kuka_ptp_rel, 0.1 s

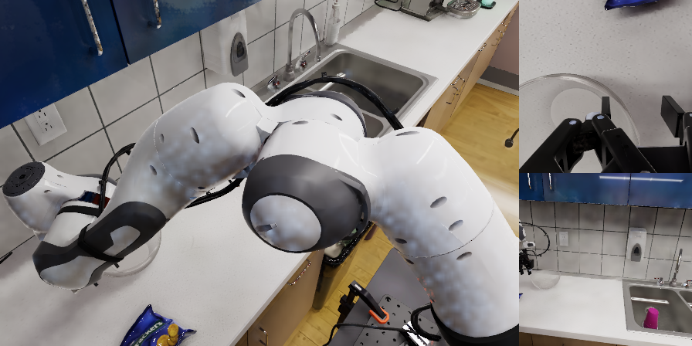R joints 11 44 12 -89 -18 131 32, 664 224 126, 2 -9 -100, 4 99 -9, 52. Camera 130 334 881, 44 -54 -72, -78 -63 0

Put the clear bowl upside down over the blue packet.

PTP_REL {A1 -0.06, A2 0.84, A3 0.34, A4 1.51, A5 -0.43, A6 -0.51, A7 -2.51}
GRIP(52.4)
